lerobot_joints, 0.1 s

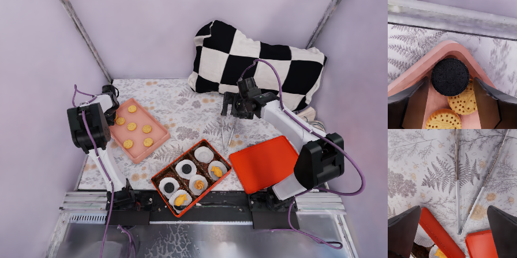R joints 21 91 73 -36 0 26, 364 -148 164, 56 21 -80, 0 -97 -25, 89. L joints 15 121 84 -34 -38 -79, 419 501 43, 9 68 -73, 97 10 21, 55. Camera -122 12 857, 51 2 -86, 1 -100 -2
{"right_j1.pos": 21.0, "right_j2.pos": 91.2, "right_j3.pos": 73.1, "right_j4.pos": -35.5, "right_j5.pos": 0.2, "right_j6.pos": 25.5, "right_grip.pos": 100, "left_j1.pos": 14.8, "left_j2.pos": 121.0, "left_j3.pos": 83.8, "left_j4.pos": -34.3, "left_j5.pos": -38.4, "left_j6.pos": -79.1, "left_grip.pos": 62}

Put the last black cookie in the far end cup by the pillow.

{"right_j1.pos": 21.0, "right_j2.pos": 91.2, "right_j3.pos": 73.1, "right_j4.pos": -35.5, "right_j5.pos": 0.2, "right_j6.pos": 25.5, "right_grip.pos": 100, "left_j1.pos": 14.9, "left_j2.pos": 121.0, "left_j3.pos": 83.5, "left_j4.pos": -34.2, "left_j5.pos": -38.0, "left_j6.pos": -79.2, "left_grip.pos": 32}
